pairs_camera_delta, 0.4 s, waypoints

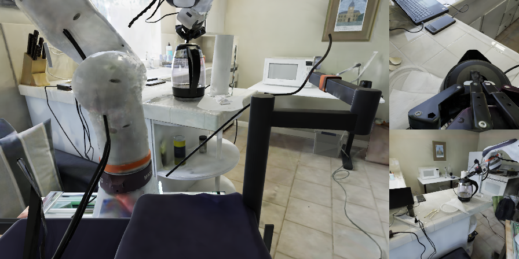R -34 -388 993, -24 26 93, 96 -7 27, 0. Camera 239, 0 -94 -35

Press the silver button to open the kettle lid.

position x=+9 y=-11 z=-23 rotation rx=+6.5 ry=+0.4 rz=+0.5 grip=+40
